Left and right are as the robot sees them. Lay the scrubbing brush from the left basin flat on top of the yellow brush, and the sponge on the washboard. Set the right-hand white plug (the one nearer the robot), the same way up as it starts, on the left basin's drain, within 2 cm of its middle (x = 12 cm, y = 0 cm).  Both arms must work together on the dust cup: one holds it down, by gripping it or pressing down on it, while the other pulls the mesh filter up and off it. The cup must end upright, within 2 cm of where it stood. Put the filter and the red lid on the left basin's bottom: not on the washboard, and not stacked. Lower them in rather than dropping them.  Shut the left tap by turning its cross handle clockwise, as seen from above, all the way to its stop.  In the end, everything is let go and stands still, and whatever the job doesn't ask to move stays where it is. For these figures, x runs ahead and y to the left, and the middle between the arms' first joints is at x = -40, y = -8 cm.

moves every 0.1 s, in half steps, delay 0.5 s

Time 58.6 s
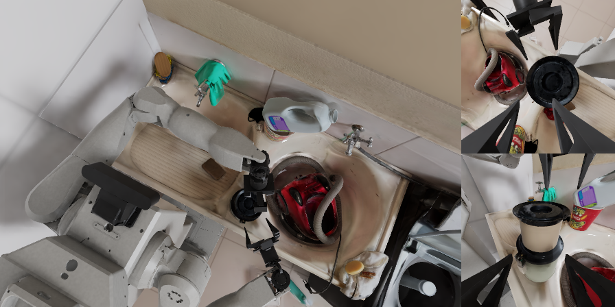C577 R525779245463523590592500538089e451782143 L526755270508593465400507496056e431726344

hold
hold
R490508527 L501516487507502503500
R482516549 L504528479511502506500
R482514551 L503526475510504506500
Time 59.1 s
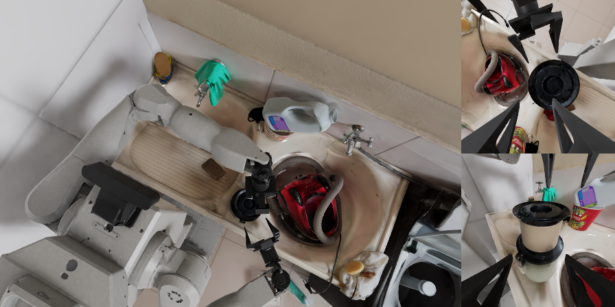C577 R525779245463523590592500538089e451783144 L527755268506593464400505497056e433722344

R491514533 L503522475507504505500e526472486
R496522521 L502526481510502506500e524468489
R497518513 L504516491509500504500
R501508506 L505514495
L500518492
R504502499 L499516496502500502500
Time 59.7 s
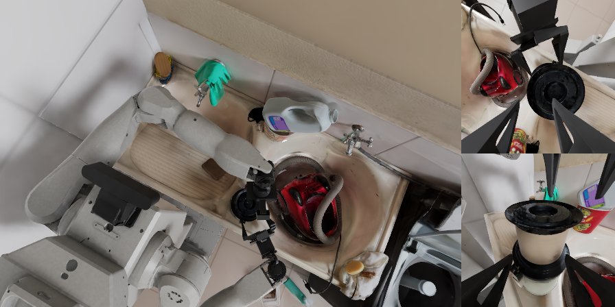C577 R521781253462523589592499540089e451784146 L527761263503595469400503500056e437721341

L498510498502500502460e504494499
L500502498500500500460
L500498500500498500460
L498500502500498500465
L498500500500500500465
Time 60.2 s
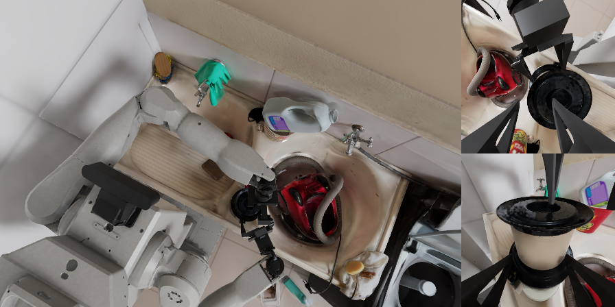C577 R520783255461523589592500540089e451785147 L528765262501596473400501500056e440718340

L500500500500500500465
R500506500
R500512500
R500516500
R498516502
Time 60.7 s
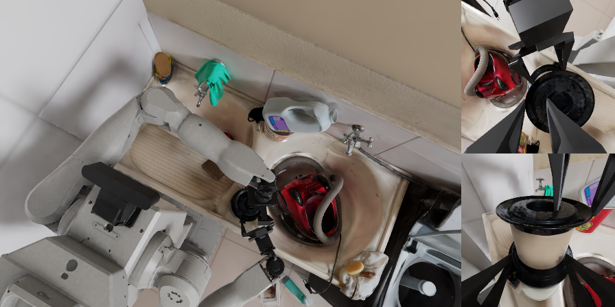C577 R520784255462523589592500539089e451785147 L528766262501596473400500500036e440718340

R498522502
R498524500
R500524500
R500522500
R500522500
R500522500
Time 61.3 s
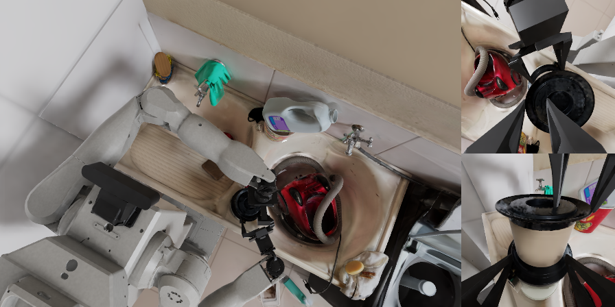C577 R521784254461521590592499540089e451785148 L528766262500596473400500500036e440718340

R500524500
R500524500
R500522500
R500522500
R500524500 L500482502
R500522500 L500464502
R500522500 L499436506
R502522500494500499500 L501410512
R503522497494502499500 L501394524e497414513
R503522497494502499500 L495398534e489404515
R503522497494502499500 L496432529
R504522499494502499500 L500470516
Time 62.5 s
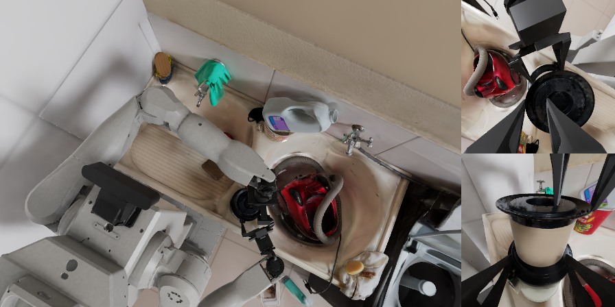C577 R520784255461520590592499540089e451785148 L528763262500596473400500500036e440715340

R503522497494502499500 L497500503
R503522497494502499500 L494508499
R503522497494502499500 L496502499
R503522497494502499500 L496498499
R503522497494502499500
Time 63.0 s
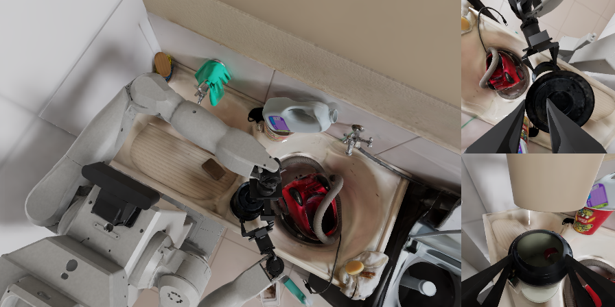C577 R520784255461520590592499540089e451786148 L528742266502596474400502499036e439700342

R503522497494502499500
R503522497494502499500
R503522497494502499500
R503522497494502499500 L500500502e500500500
R503522497494502499500 L501500504e500502500
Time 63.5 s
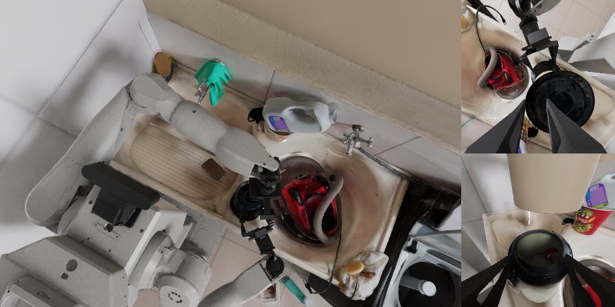C577 R520784255461520590592499540089e451786148 L527743267501596473400501499036e439700343

R503522497494502499500 L503502505502498498490e498508500
R504522499494502499500 L506504511e497514503
R503522497494502499500 L507506515499498496490e493522506
R503522497494502499500 L508510517499498496490e491526506
R503522497494502499500 L511510522501496494490e489532506
R503522497494502499500 L510512528500496492490e486536509
R503522497494502499500 L510514528498496492490e484540510
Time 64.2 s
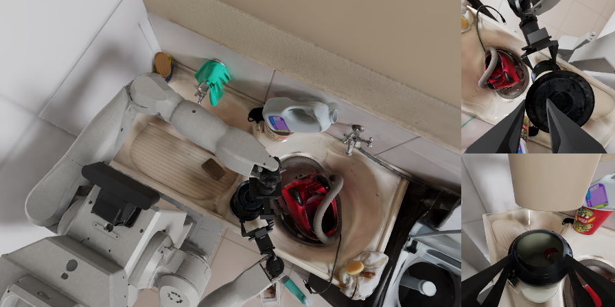C577 R520784255461520590592499540089e451786148 L528743267501597474400501500036e439701343

R503522497494502499500 L512516534500496492490e481544508
R503522497494502499500 L512518536500494492490e481548506
R503522497494502499500 L511520539500494492490e479552507
R503522497494502499500 L509524543500492492490e477554507
R503522497494502499500 L510528547502492489490e475558506
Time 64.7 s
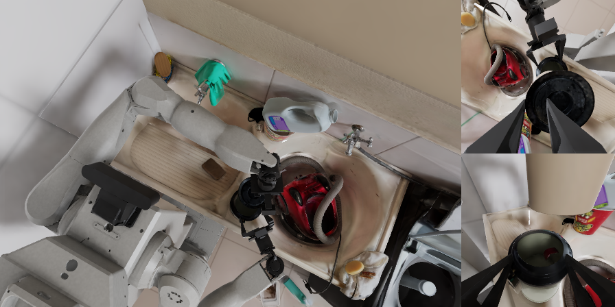C577 R520784255461520590592499540089e451786148 L531745272508596475400508498036e437709344

R503522497494502499500 L509530551502490489490e472562504
R504522499494502499500 L508532554502490491490e472564502
R504522499494502499500 L504536556503490493490e471564498
R503522497494502499500 L503540559503488493490e469566497
R503522497494502499500 L502544563502486491490e464568496
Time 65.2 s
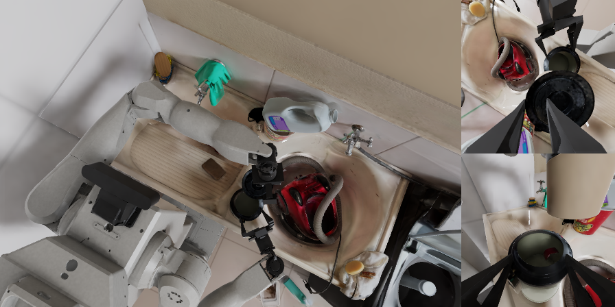C577 R520784255461520590592499540089e451786148 L534748281517596477401516493036e433719345

R503522497494502499500 L496546566505486493490e462570494
R503522497494502499500 L492550567505486495490e461570490
R503522497494502499500 L488554568505486495490e461570488
R503522497494502499500 L484558567505484495490e458568487
R503522497494502499500 L479562570507484496490e455568483
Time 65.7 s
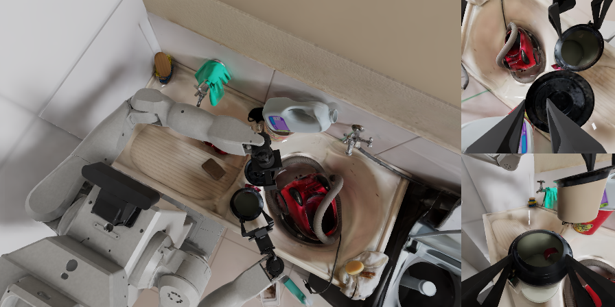C577 R520784255461520590592499540089e451786148 L537755294527595483404525485036e427734344

R503522497494502499500 L475566571508484498490e455568481
R504522499494502499500 L470568570508482500490e454566477
R504522499494502499500 L462570572509482502490e454564475
R503522497494502499500 L458572569509482502490e451564474
R503522497494502499500 L453574568509482502490e449560472
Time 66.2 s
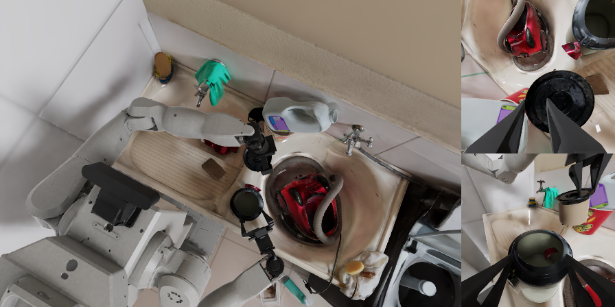C577 R520784255461520590592499540089e451786148 L535766312534594493408532475036e418750342

R503522497494502499500 L449576564509482504490e448558470
R503522497494502499500 L444578561510484506490e450556468
R503522497494502499500 L440576560510484508490e450552466
R503522497494502499500 L435576557510484508490e450550466
R503522497494502499500 L432574552510484508490e450546466
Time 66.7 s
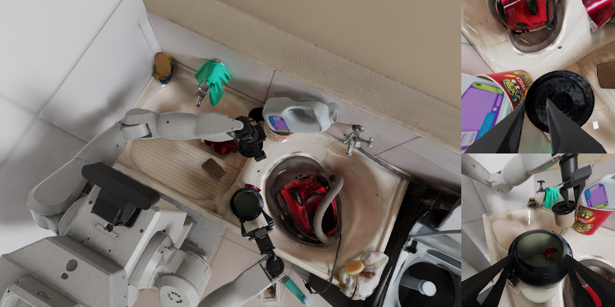C577 R520784255461520590592499540089e451786148 L527782332535593508414535463036e406766335

R503522497494502499500 L429572548510484510490e450544466
R503522497494502499500 L426570545511484512490e452540466
R504522499494502499500 L427568541511486512490e452536466
R503522497494502499500 L426564537510488510490e452534466
R503522497494502499500 L426560535510488510490e452530466
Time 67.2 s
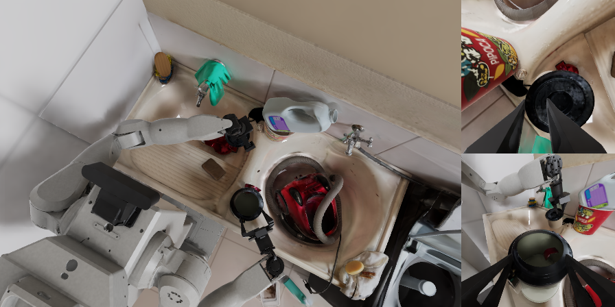C577 R520784255461520590592499540089e451786148 L514798346528594520418535455036e396778328

R503522497494502499500 L425558533509488512490e456528467
R503522497494502499500 L428554526509490512490e458524468
R504522499494502499500 L431550523509492512490e461522470
R503522497494502499500 L433544521509492512490e463518471
R503522497494502499500 L438538518508492510490e466516475
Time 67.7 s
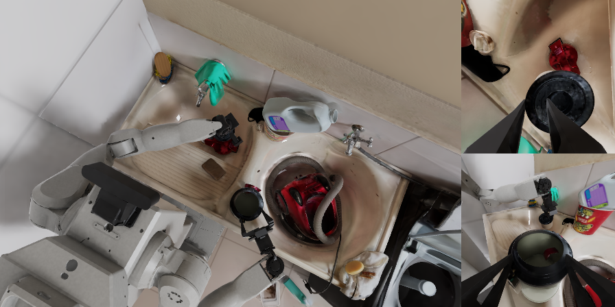C577 R520784255461520590592499540089e451786148 L495814359515593534421532447036e384787319

R503522497494502499500 L444534514508494508490e468514476
R503522497494502499500 L450530513506494509490e471512480
R503522497494502499500 L455526510506494509490e476510483
R504522499494502499500 L463520510506496507490e481506486
R503522497494502499500 L469516509505498505490e483506489
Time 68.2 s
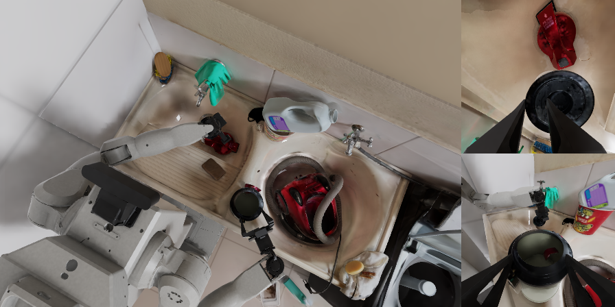C577 R520784255461520590592499540089e451786148 L479826365503591541423528443036e375792312

R503522497494502499500 L477510505e486504493
R503522497494502499500 L484506503e491502496
R503522497494502499500 L495500503e498500498
R503522497494502499500
R504522499494502499500
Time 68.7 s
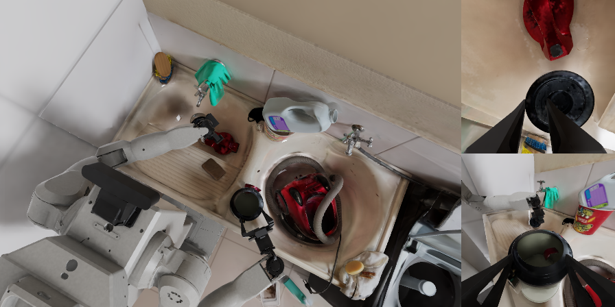C577 R520784255461520590592499540089e451786148 L470831367496589545423526441036e371795308

R503522497494502499500
R503522497494502499500
R503522497494502499500
R503522497494502499500
R503522497494502499500
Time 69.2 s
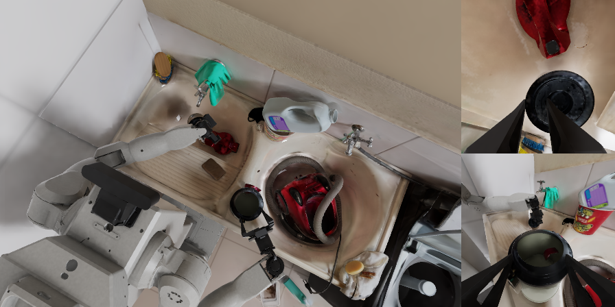C577 R520784255461520590592499540089e451786148 L467832367495589545423525441036e369795307

R503522497494502499500
R503522497494502499500
R503522497494502499500
R505502495494502499500 L490526512496492499490
R508484490494500499500 L479550525491486498490
R507470486 L471564529487484497490
R497456503500490492500 L470568523483484496490
R484448522503482485500 L471570519480482494490
R485456526503480485500 L478558519482484494490
R485454534504476481492 L483546518477488491490
R480454541503472475492 L485540518472488486490
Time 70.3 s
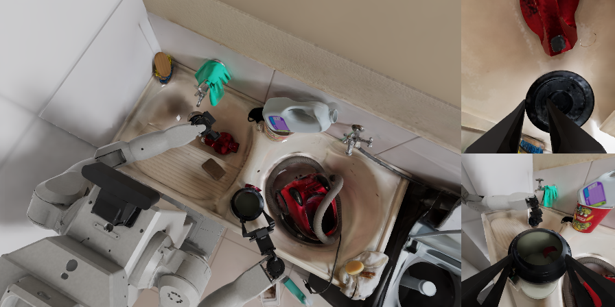C577 R522784254462522590592500539089e452786148 L465836372495590544426526438036e369795307

R480450547502468473492 L484530522470490484490
R478446550504468472500e625490493 L483526518468492484490e503492516
R478450550506468470494e634480493 L488522513468492484490e506490519
R472452551503466469500e639476500 L490514521470492484490
R468452558505464468500e647478519 L493526516479494488490
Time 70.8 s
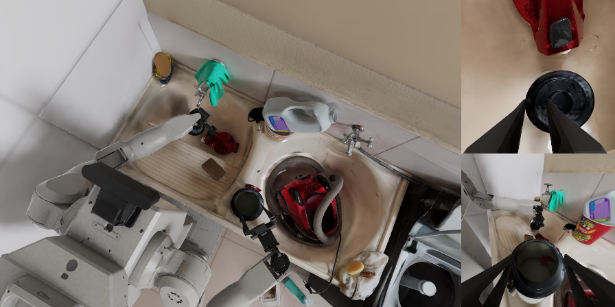C577 R519773259452527583584487552081e466786147 L458851379497597524438517423036e370796306

R467450565507464466500e653476534 L503542503486496493490
R464452567505464466500e655470546 L508544490493500497490
R460454570505464466500e658466558 L515534482493500497490
R472466549505474474500e618468542 L506522490
R470468552504474472500e615464550 L501512496
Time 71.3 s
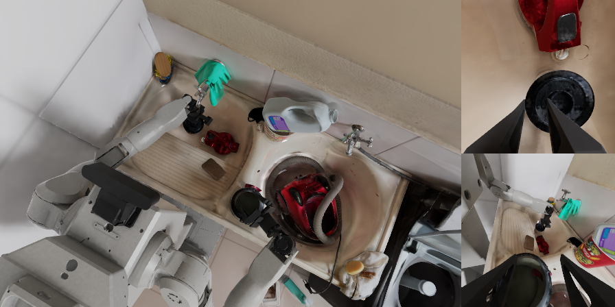C577 R514763271440536571564469570074e492784149 L454856385510600501445506417036e372795308

R467472554504474472500 L499512496
R474476542504480481500 L499512496
R475474546505480478495e589464560 L499512496500500500523
R468476552505478476495 L499512496500500500523
R473482543504480481500e578464565 L499512496500500500521
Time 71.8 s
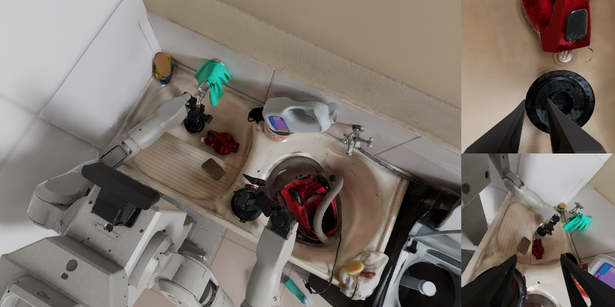C577 R507756282434546559542457580074e517780157 L456860384511599498445504417036e374794309

R477476552505478476500e580462585 L498506492
R471478562506476472500 L501500496e493496506
R474484551505480476500e560470589 L503498497e493496508
R469484562508474472500e560472614
R461484574511468467500e557474637 L495498505
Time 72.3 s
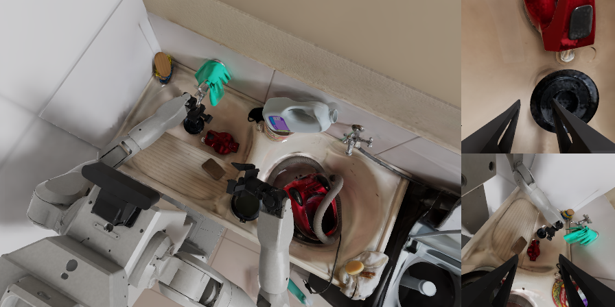C577 R499751293432556548518449584069e537773172 L455862385511599498445505416057e374794308

R471486562508472472500e548474614 L495498505
R463490574511468467500e544476636 L501476504
R457494585514462462500e538476655 L505454503502498498500
R453498594516458460500e532474665 L522438505512498497500
R448502601517456457500e527472672 L539432508522498497500
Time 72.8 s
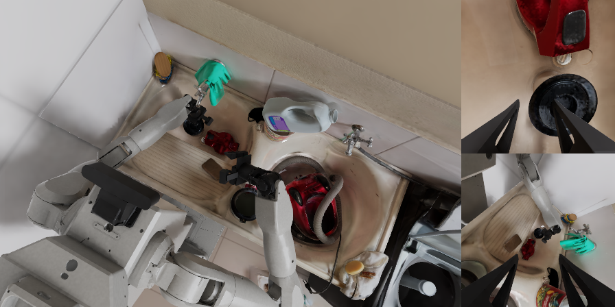C577 R494750302434562542501445583069e548768186 L456863382511599497444504417057e373795308

R454502590516460462500e527466652 L532454505516498499500
R453508596517456457500e522464657 L516480497506500499500
R451514603521452455500e515462661 L503498497
R450518609522450452500e508458666
R449520614524448450500e502456667 Le492496508
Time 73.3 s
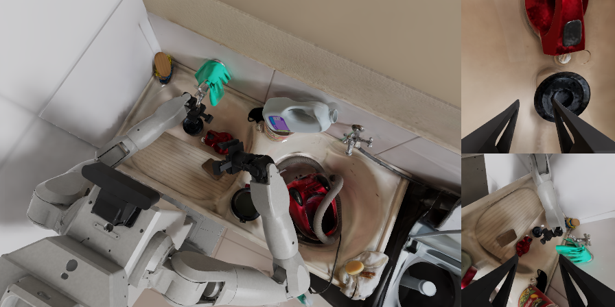C577 R489750311437569536481442579069e553766203 L458853385511599505447510416057e372794309

R450518617521446448500e498448670 Le492494510
R451514621521446448500e495438673
R454506625519446447500e491426676 L499496504
R456500626517446445500e488414677
R461490629514444444500e484400680
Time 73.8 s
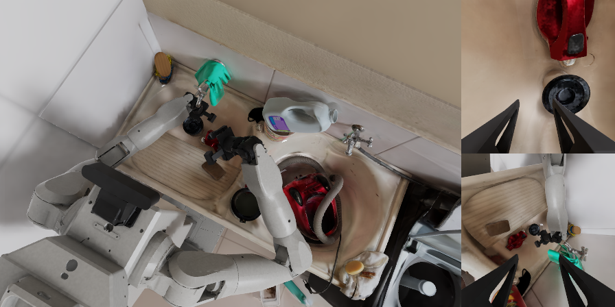C577 R483753324444577530456442568069e554763222 L461850384513599508447514417057e372794309

R464482633512444444500e478386681
R466468636510444443500e473370684
R471458637508446441500e465356684
R478460615505456450500e474362651
R480454615503458450500e470352644
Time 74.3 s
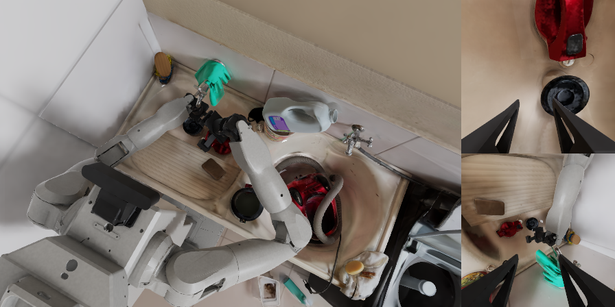C577 R477756337454585524432448552069e554756241 L461850384512599508446513417057e371794310

R485452610504460452500e467350632
R487450601503464456500e466352618
R491456580502472465500e475366591
R493458569501476469500e478372577 Le492496508
R496462558501480475500e479384562 Le492494510
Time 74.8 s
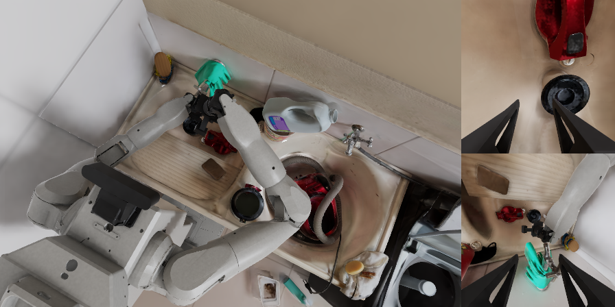C577 R473754352468593518413464533069e551743262 L461850384512599508447513417057e371793310

R499466549500484480500e482398547 L499500504
R498472537501490485500e487414534
R497476525502494489500
R498482517501494494500
R496494511499494494500e494448511
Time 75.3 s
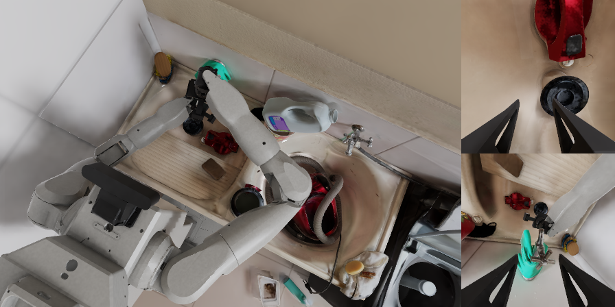C577 R471749365484598514403482516069e547724277 L461850383512599507446513417057e371793311

R501500512498496492500e496438509
R503490512501498494500
R498476511
R498490502e500480500
R502506498e502488498
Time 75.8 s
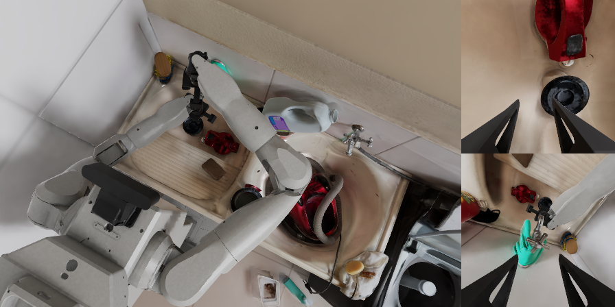C577 R471745372493599513401492508069e544708284 L461850384513599508446513417057e370793311

R503508497
hold
hold
R500504498
hold
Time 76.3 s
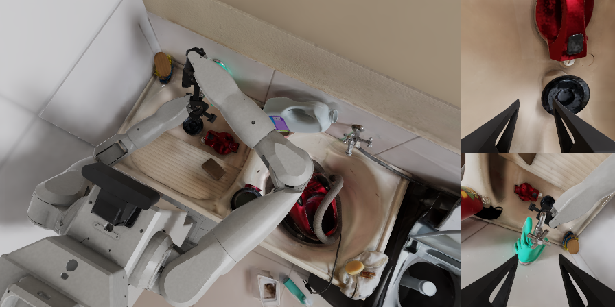C577 R470744374496599513400495506069e544700285 L461850384513599508446513417057e370793312

hold
hold
hold
hold
R501522504
